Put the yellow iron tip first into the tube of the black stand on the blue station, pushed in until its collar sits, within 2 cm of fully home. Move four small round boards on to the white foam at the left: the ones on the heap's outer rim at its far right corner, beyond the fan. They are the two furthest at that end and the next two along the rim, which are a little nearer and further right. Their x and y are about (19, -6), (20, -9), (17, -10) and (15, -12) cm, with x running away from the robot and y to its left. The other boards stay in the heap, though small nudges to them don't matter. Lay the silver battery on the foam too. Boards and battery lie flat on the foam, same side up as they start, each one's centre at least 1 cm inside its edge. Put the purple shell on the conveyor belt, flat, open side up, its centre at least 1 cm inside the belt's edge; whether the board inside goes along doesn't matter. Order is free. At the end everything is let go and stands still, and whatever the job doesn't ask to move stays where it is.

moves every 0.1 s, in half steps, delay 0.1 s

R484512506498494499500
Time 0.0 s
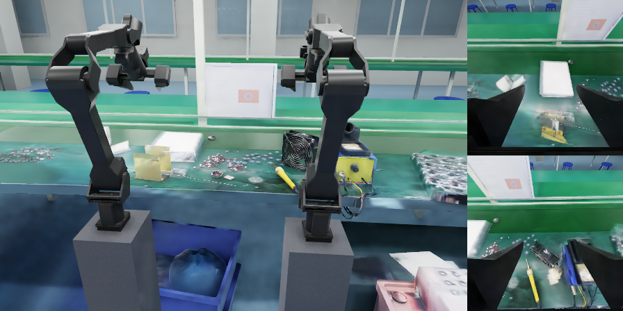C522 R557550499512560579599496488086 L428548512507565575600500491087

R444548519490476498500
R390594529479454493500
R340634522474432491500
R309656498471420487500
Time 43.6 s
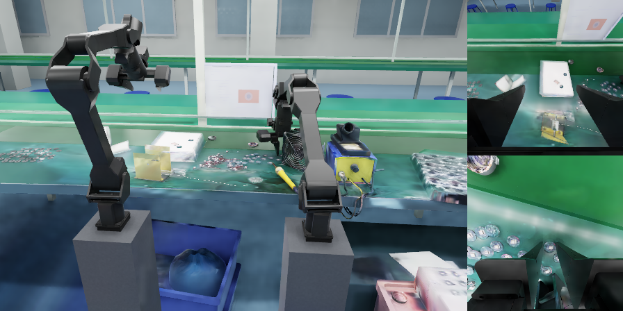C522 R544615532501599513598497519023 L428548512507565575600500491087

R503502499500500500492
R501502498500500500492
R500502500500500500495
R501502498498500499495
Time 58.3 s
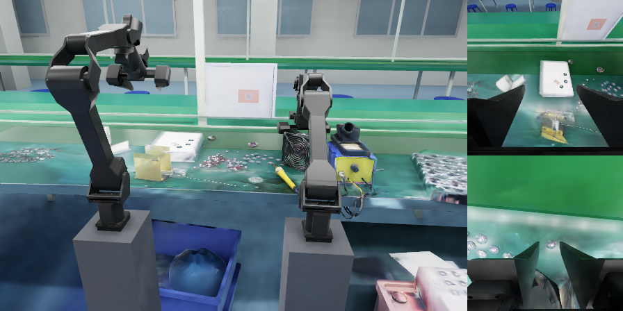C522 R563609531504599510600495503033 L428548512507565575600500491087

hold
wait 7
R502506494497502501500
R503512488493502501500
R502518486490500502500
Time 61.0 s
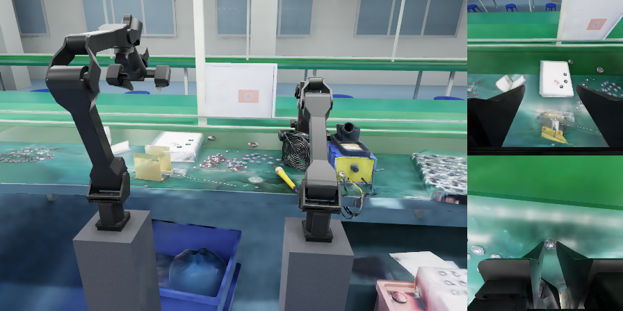C522 R563615528504600503600496503017 L428548512507565575600500491087

R501500503500500500495
R500500500500500500495
R500490500502500501506
R500484500503500499500
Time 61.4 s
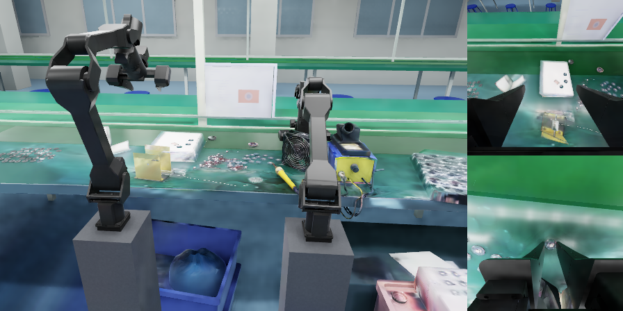C522 R563615528504600503600496503016 L428548512507565575600500491087

R499478506504500500500
R499478506504500500500
R501478507506500501500
R501478507
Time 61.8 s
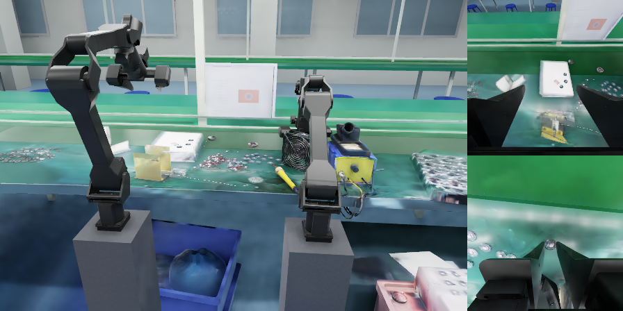C522 R563611529504600506600496502016 L428548512507565575600500491087

R500486504
R499496502
hold
hold
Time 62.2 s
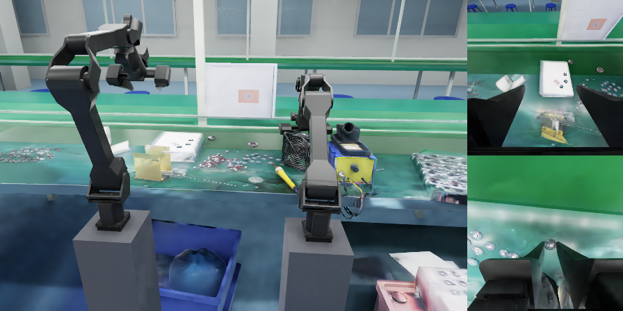C522 R564609529504600506600496502016 L428548512507565575600500491087

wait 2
R484498506503496499500
R442496523511484500500
R380496540516468503500
R321490547524454506500
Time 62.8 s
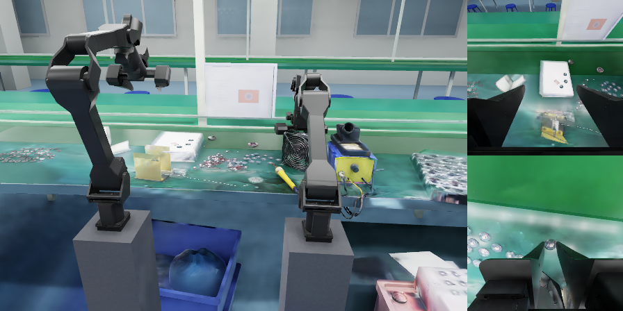C522 R553609534502599513599496512016 L428548512507565575600500491087

R271486541528444510500
R240480523531438513500
R223476496530434515500
R225472466528434516500
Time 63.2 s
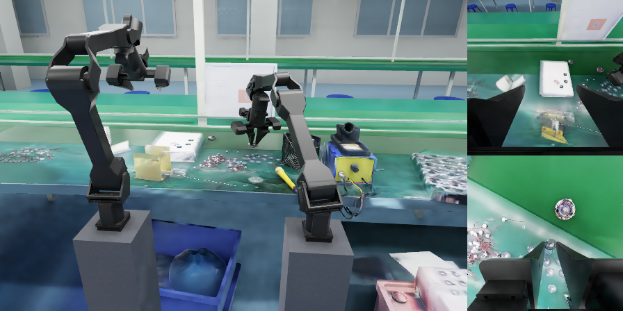C522 R505607538485594530586498551016 L428548512507565575600500491087

R246470443525438517500
R282470430521448518500
R337476434516460513500
R402484455509476508500
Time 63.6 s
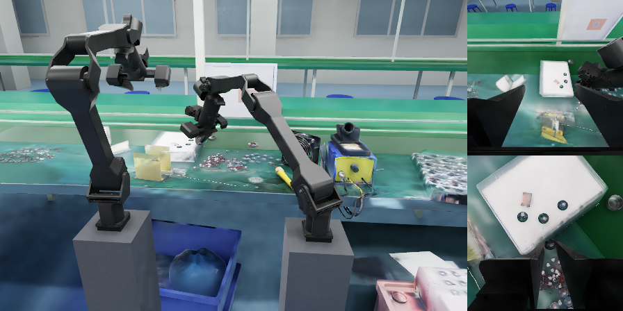C522 R461603527462586533561497579016 L428548512507565575600500491087

R464494482505490504500
R496498498
R504502502
hold
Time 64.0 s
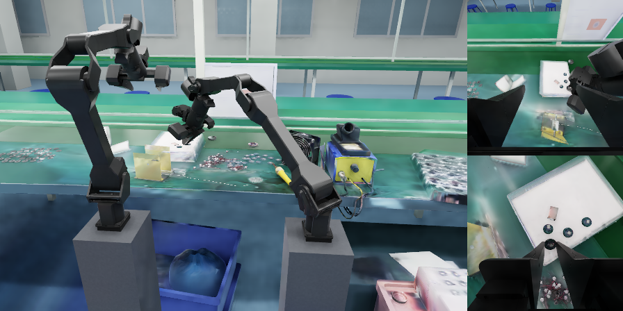C522 R457602525459585533558496581016 L428548512507565575600500491087

hold
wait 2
R500508500
R500516500
R499516502
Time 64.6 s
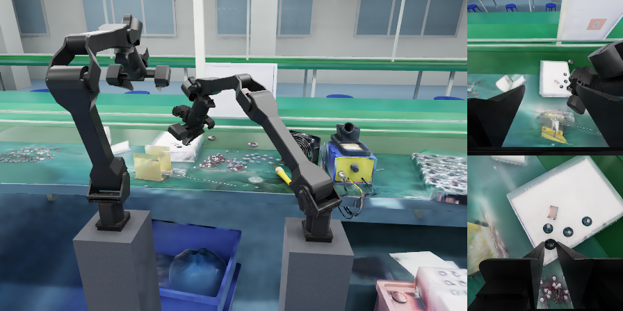C522 R457604525459585534558496581016 L428548512507565575600500491087

R499514502
R500508500
R500508500
R500504500500500500514
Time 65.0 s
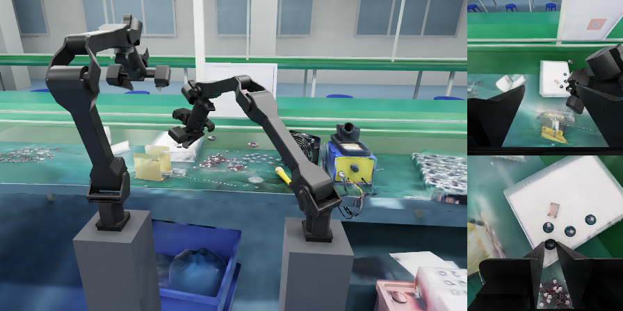C522 R457606525459585533558496581016 L428548512507565575600500491087

R500500500500500500514
R500498500500500500508
hold
hold
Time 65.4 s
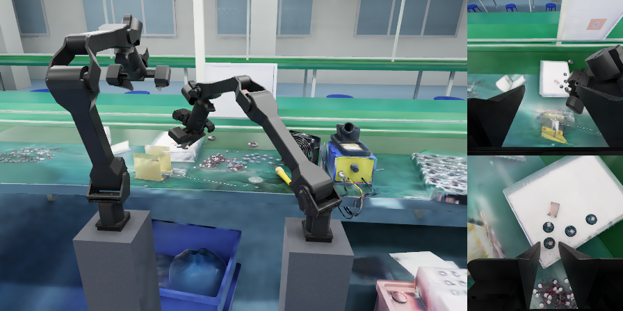C522 R457606525459585533558496581029 L428548512507565575600500491087

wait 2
R498488499
R500476500
R500482500
R503482499502500501515
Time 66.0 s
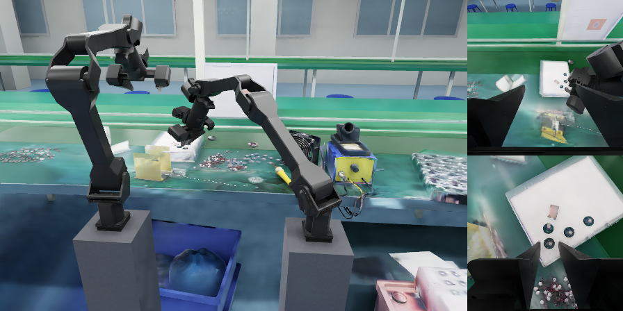C522 R457603525459585533558496581029 L428548512507565575600500491087

R500474500502500501515
R500478500502500501506
R500492500
hold
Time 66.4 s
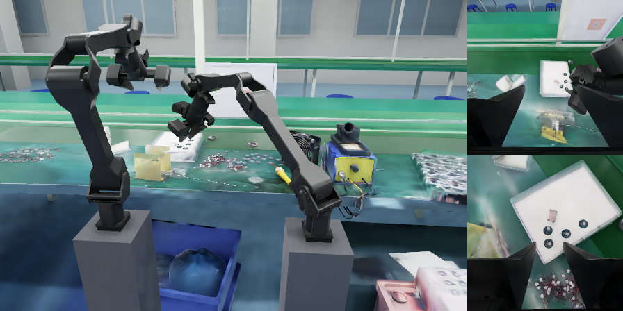C522 R457600525458584534558496581044 L428548512507565575600500491087

hold
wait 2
R503500499
R510496502
R522490505500504500500
